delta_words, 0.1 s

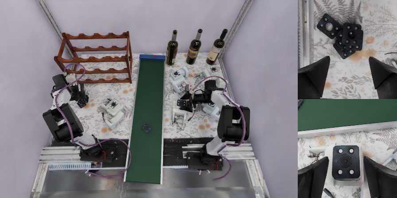R 196 880 455, -89 43 15, 17 2 98, 66. L -449 896 508, -8 83 55, 99 -1 15, 75. Camera 987, 0 88 48, 100 0 0

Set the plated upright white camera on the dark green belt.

R right 1 away 1 tipaway 1 close 42 L right 0 tipaway 0 open 1
